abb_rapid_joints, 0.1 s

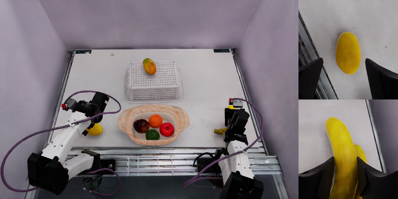R joints -20 41 9 2 6 -19, 229 -419 61, 77 -39 -50, -24 -91 35, 37. L joints -18 63 49 -71 -44 -82, 188 342 128, 28 64 -71, 91 -40 0, 80. Camera -172 19 959, 50 1 -86, -1 -100 -2
T_ROB_R: MoveAbsJ [-20.1,41.5,9.0,2.3,5.8,-19.4], vmax, fine, tool0;
T_ROB_R: g_MoveTo 37.5;
T_ROB_L: MoveAbsJ [-18.1,62.7,48.5,-70.7,-44.4,-82.1], vmax, fine, tool0;
T_ROB_L: g_MoveTo 79.7;

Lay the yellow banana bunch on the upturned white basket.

T_ROB_R: MoveAbsJ [-19.6,40.9,11.1,0.6,7.2,-18.0], vmax, fine, tool0;
T_ROB_R: g_MoveTo 0.0;
T_ROB_L: g_MoveTo 79.9;
